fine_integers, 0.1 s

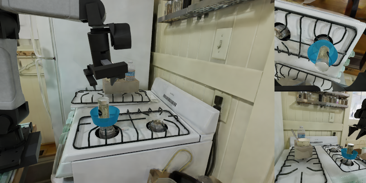R 303 -14 215, 16 19 -97, -99 0 -17, 63. Camera 175 -539 367, 44 84 -31, 89 -45 4
30335,-1362,21487,-20657,20236,224,6332

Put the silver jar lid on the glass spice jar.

30464,-1274,22275,-20567,20111,-269,6301
